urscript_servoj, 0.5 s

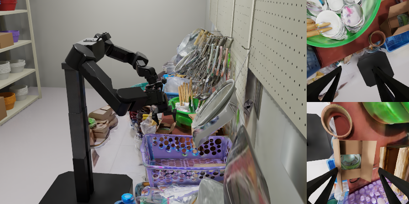R joints -55 31 75 -83 -40 33 63, 472 -107 124, 24 15 -96, 97 -6 24, 99. L joints 54 -44 -81 120 61 50 -68, 387 158 192, 32 -13 -94, -41 -91 -1, 79. Camera 579 -1761 853, -11 93 -34, 99 11 0
servoj([-0.9621, 0.5426, 1.3010, -1.4466, -0.6954, 0.5745, 1.0945]) # right
rq_move(2) # right
servoj([0.9502, -0.7637, -1.4205, 2.0907, 1.0693, 0.8701, -1.1800]) # left
rq_move(54) # left

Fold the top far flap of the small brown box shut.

servoj([-1.0081, 0.4283, 1.3143, -1.0988, -0.9416, 0.8011, 1.1244]) # right
rq_move(1) # right
servoj([0.9517, -0.7640, -1.4216, 2.0907, 1.0709, 0.8710, -1.1799]) # left
rq_move(55) # left
